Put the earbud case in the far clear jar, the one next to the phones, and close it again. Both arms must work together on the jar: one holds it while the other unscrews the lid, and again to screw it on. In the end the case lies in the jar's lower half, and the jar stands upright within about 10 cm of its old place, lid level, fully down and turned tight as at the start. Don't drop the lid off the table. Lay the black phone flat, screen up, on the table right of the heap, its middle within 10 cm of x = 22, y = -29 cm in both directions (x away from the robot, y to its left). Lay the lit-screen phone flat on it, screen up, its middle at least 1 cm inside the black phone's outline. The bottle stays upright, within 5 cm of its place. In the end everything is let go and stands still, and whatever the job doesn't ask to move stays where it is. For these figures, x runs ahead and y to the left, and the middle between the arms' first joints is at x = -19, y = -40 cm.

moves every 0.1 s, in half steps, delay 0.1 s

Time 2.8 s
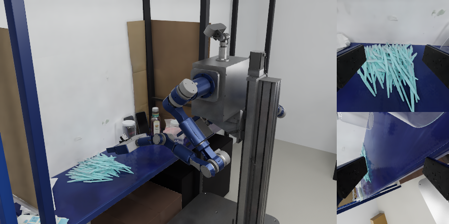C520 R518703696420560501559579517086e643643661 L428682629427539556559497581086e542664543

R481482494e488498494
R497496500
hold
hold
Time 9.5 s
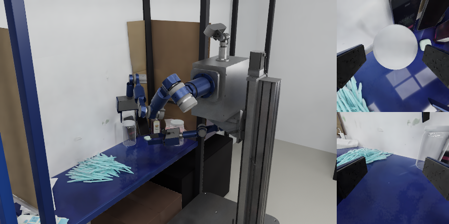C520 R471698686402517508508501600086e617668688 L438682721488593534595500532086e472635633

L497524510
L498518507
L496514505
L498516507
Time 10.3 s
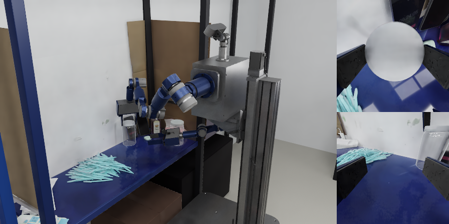C520 R471698686402517508508501600086e617668688 L437688723488593534595500533079e472635633

L500500500500500500460
L504486495
L508474487
L517462473
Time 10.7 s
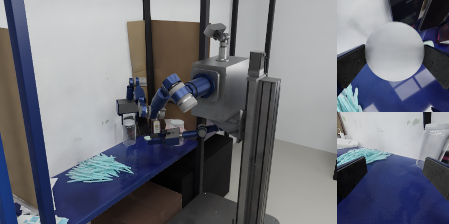C520 R471698686402517508508501600086e617668688 L438686723488593535595500532079e472636633

L526456461
L534452445
L540448433
L525470459
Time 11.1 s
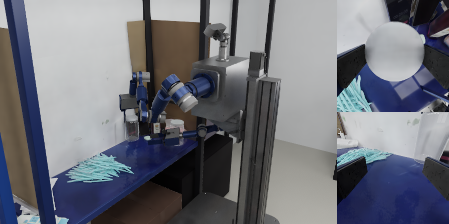C520 R471698686402517508508501600086e617668688 L444675714488593535595500532079e473640630

L507494490
L500502500
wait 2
L506504491500506500490e498508491
L519514469500522500490e494526472
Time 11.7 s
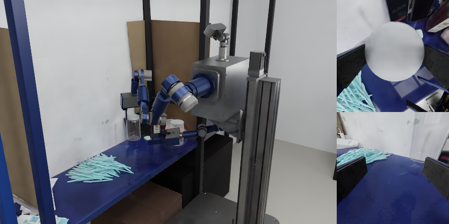C520 R471698686402517508508501600086e617668688 L446673710489593535595500532079e474643628

L535528439499540498490e491546447
L550536416499550498490e489556428
L558534410500552500490e491556424
L553528416500548500490e496546431
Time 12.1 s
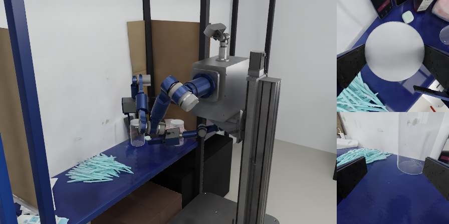C520 R471698686402517508508501600086e617668688 L454678697500593537600500501079e472651618

L536518444500532500490e498528454
L515508476500512500490e500512480
L504502495
hold
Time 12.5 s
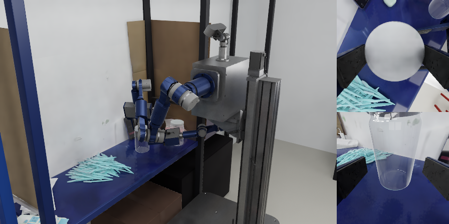C520 R471698686402517508508501600086e617668688 L460681687507593536598500482079e471657609

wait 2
R482506503e480498500
R444514509e439496505
R417512509e411492511
R431502504e427490509
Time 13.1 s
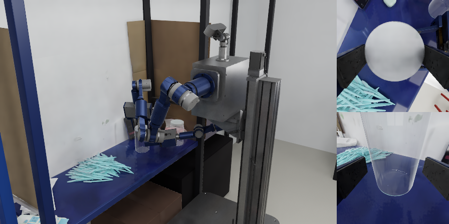C520 R464701687402518507508500600086e611668689 L460681687507593536598500482079e471657609

R468496501e468494504
R494498502
hold
hold
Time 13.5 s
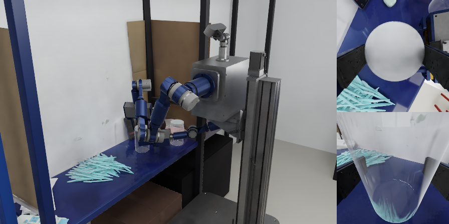C520 R457700687402517508508501600086e602666690 L460681687507593536598500482079e471657609

hold
R500500500500500500460
R500500500500500500460
R500500500500500500460
R500500500500500500460
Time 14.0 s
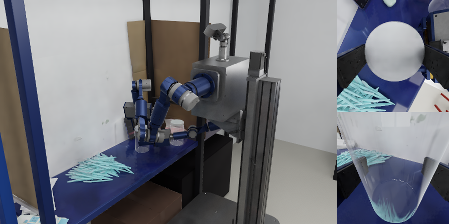C520 R457700687402517508508500600083e602666690 L460681686507593536598500482079e472657609

R500500500500500500460
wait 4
L498500501500484500490
L500500500500468500490
L500500500500464500490
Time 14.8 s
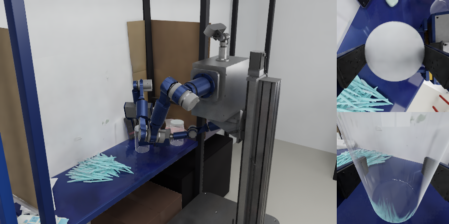C520 R457700687402517508508500600083e602666690 L460681687504593536599500490079e473658610

L499502498500464500490
L500500500500462500490
L501500502500464500490
L500500500500464500490
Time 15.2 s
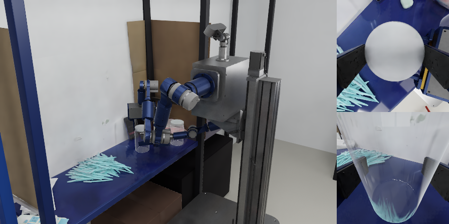C520 R457700687402517508508500600083e602666690 L460681687493593536598500517079e479660612

L500500500500464500490
L500500500500462500490
L500500500500464500490
L500498500501464502490
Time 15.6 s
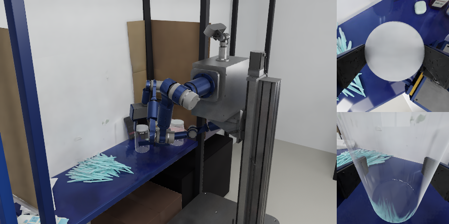C520 R457700687402517508508500600083e602666690 L461681687484593533590500544079e485661615

L500500500501464502490
L500502500500464500490
L500500500500464500490
L500498500500464500490
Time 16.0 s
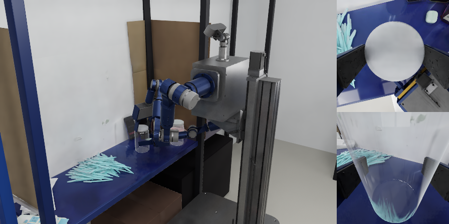C520 R457700687402517508508500600083e602666690 L461681687475593527574501567079e490661618

L500500500500464500490
L500500500500464500490
L501498502500464500490
L501498502500466500490
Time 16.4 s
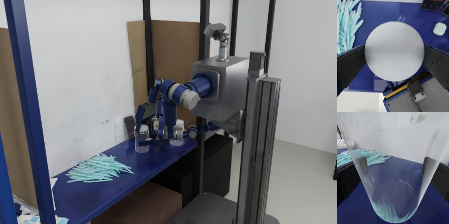C520 R457700687402517508508500600083e602666690 L461681687468593519553500585079e496659623

L501500502500464500490
L500500500500464500490
L500498500500464500490
L503488500500480500490
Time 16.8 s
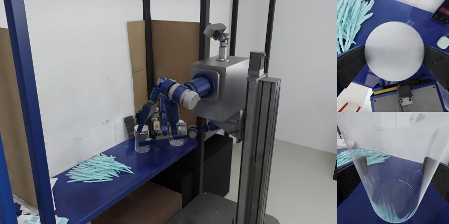C520 R457701688402517508508500600083e602666690 L461681687464593510528500596079e500656628

L501480502
L494472502500504500490
L490466503500506500490
L474456509500512500490
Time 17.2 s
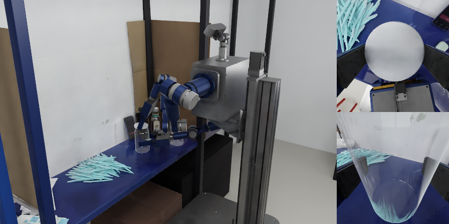C520 R457701687402517508508500600083e602666690 L460676687463593509525501597079e500653631

L459450515500518500490
L439444522503526500490
L427442526501532502490
L455464516500518500490
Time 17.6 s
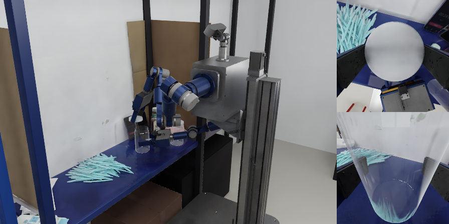C520 R457701687402517508508500600083e602666690 L450666690466593514541501591079e492647634

L489490506
hold
hold
hold
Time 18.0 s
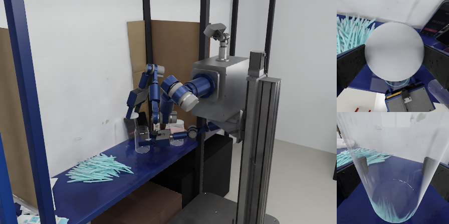C520 R457701687402517508508500600083e602666690 L446663692467593516545500589079e488644635

L495506504500504500490e499502498
L484524515498510501490e495506494
L467550527496518501490e493510488
L457574532494526499490e490514483
L448596534496530498490e488518477
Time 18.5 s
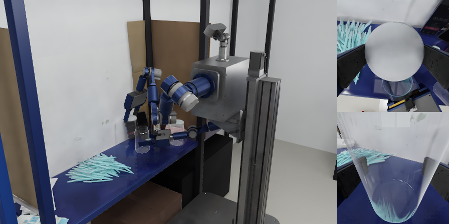C520 R457701687402517508508500600083e602666690 L442671696468593518554502584079e487645634

L444610532499532498490e487520475
L445622526499534498490e487520472
L446628518502532499490e487520472
L452624506503528498490e487518472
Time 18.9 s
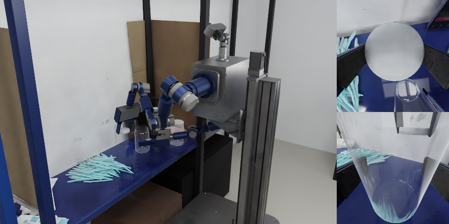C520 R457701687402517508508500600083e602666690 L430695703475594524574503567079e484649628

L458614497503524498490e488516477
L465592493503518500490e490512480
L475568493504512502490e494510485
L487540492503506500490e497508490
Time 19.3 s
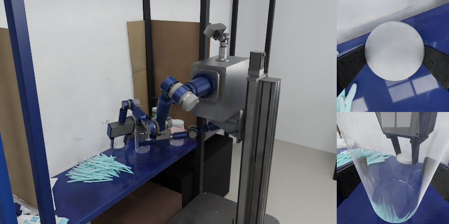C520 R457701687402517508508500600083e602666690 L422717702480593530584501554079e482652624

L496516495e499502496
hold
hold
hold
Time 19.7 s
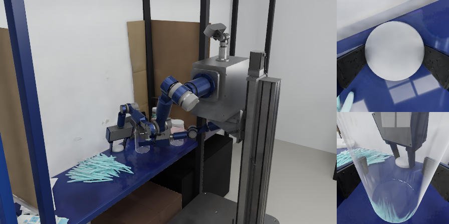C520 R457701687402517508508500600083e602666690 L420721702480593531585500553079e481653623

hold
L500504500
L498508501
L500506500
L500500500
hold
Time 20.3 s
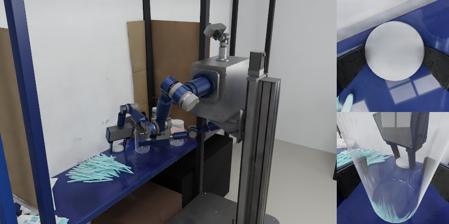C520 R457701687402517508508500600083e602666690 L420721702480593531586501552079e481653623

L502500499
L500498497
hold
L500500500500500500514
L500500500500500500507
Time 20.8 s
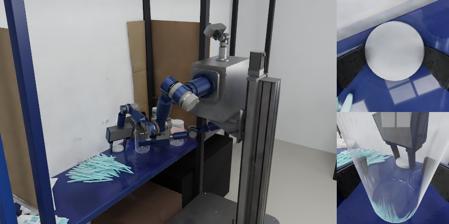C520 R457701687402517508508500600083e602666690 L420721702480593531585500552080e482653622

L500500500500500500505
hold
hold
hold
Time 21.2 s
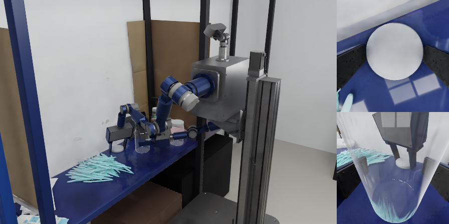C520 R457701687402517508508500600083e602666690 L420721702480593531585500552087e482653622

hold
L502486499
L503470498
L506450498500502500469
L503436498500500500469
L502420499500500500489
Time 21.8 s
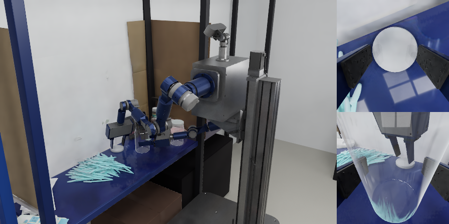C520 R457701687402517508508500600083e602666690 L421714701481593531585500552063e482653623

L502404499
L501402502
L501400502
L501442502
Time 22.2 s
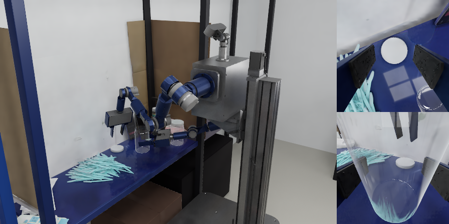C520 R457701687402517508508500600083e602666690 L421694701480593531585501552056e480649626

L498484501
hold
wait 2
L504504505500498503500e504504499
L513516518499496506500e509508498
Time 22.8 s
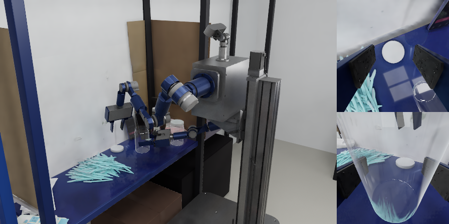C520 R457701687402517508508500600083e602666690 L421689701480593531585501552056e480647628

L527530537502494509500e515514496
L545540554504492512500e524520495
L566548566505494514500e530524493
L585550574510496513500e532526493
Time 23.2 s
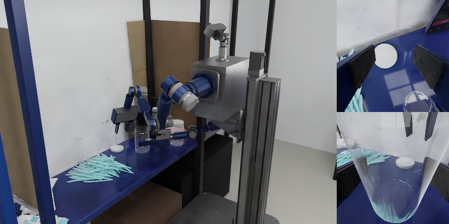C520 R457701687402517508508500600083e602666690 L429696710471591531582506557056e484650627

L601548579516498511500e536528491
L614544577519502509500e537526490
L624538570519506506500e537524490
L616530556517508503500e531520492
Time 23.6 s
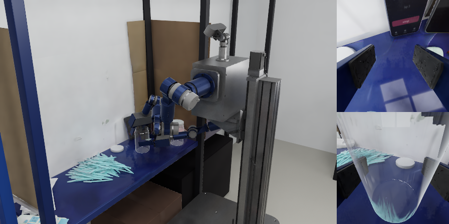C520 R457701687402517508508500600083e602666690 L451705727464584542581505558056e491655626

L597522543513508500500e525514494
L561512525510504500500e516508495
L520504507e505504496
L503502500
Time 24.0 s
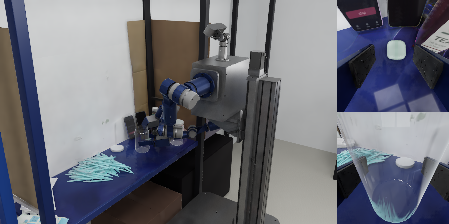C520 R457701687402517508508500600083e602666690 L468709735466579550583501555056e496658625

hold
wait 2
L498510507
L495518514
L495520516
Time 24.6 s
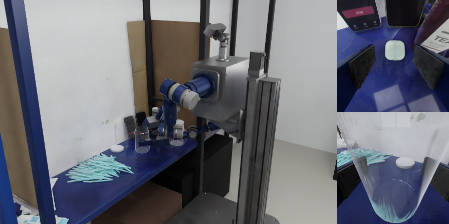C520 R457701687402517508508500600083e602666690 L468711736466579551583501555056e496658625

L493520518e520490517
L494520515e520490517
L495520514
L491522514
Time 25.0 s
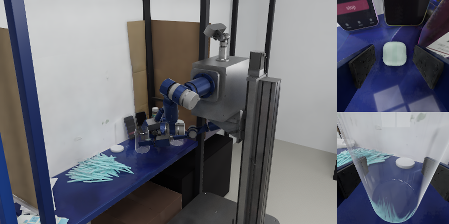C520 R457701687402517508508500600083e602666690 L466716739466579551583501555056e498656628

L493514510
L494510509
L494512509
L496506505499500498460
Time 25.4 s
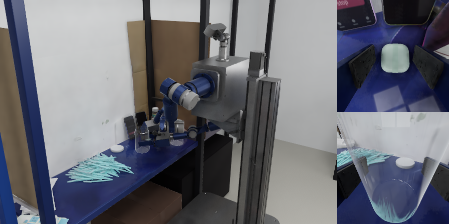C520 R457701687402517508508500600083e602666690 L465719741466579551583501555056e497654630

L498502501499500498460
L500500500500500500460
L501500502500500500460
L501500502500500500460
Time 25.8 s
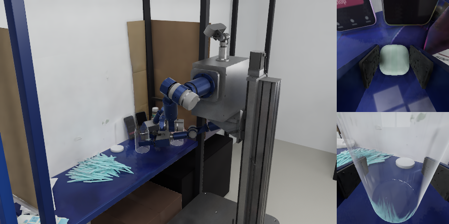C520 R457701687402517508508500600083e602666690 L464720741466579550583501555043e497653631

L501486492
L501472484501502502490
L500460470503506500490
L502450459503510500490
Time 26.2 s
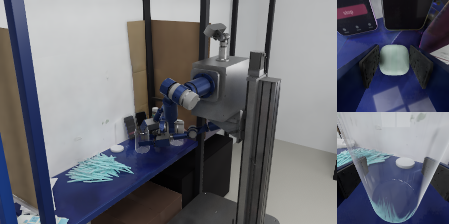C520 R457701687402517508508500600083e602666690 L465714740467578552584500554043e497656627

L500436446507514502490
L498426437507518502490e496544434
L497424432507520502490e495538436
L498426434510520503490
